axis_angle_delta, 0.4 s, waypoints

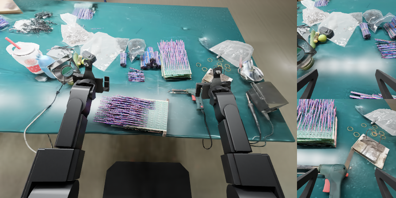R 607 -276 132, 83 -9 -55, 0 -99 16, 99. L 614 269 152, 86 8 -51, 1 -99 -13, 99. Base. Camera 219 24 651, 50 -1 -87, 2 -100 3

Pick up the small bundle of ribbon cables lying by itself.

right position: 0.0 0.0 0.0; rotation: -0.51 0.85 0.12 0.1
left position: 0.0 0.0 0.0; rotation: 0.02 0.70 -0.72 0.1; gripper: 9.9
base: 1.8 0.5 0.0
